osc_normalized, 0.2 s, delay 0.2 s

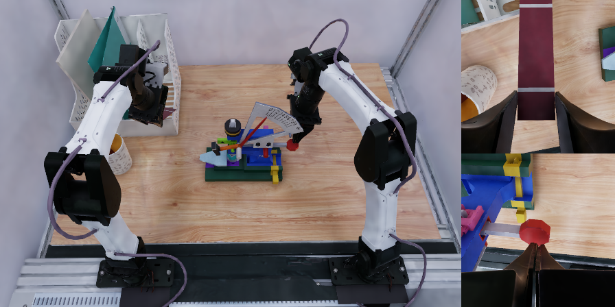R 335 -133 150, 0 14 -99, -3 -99 -14, 0. L 373 265 189, 44 -13 -89, -25 -97 1, 35. Camera -200 51 920, 53 0 -85, -1 -100 -1

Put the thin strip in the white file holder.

[0.004, -0.001, -0.004, 0.000, 0.000, 0.000, 1.00, 0.094, -0.002, -0.065, -0.009, -0.036, 0.027, 1.00]
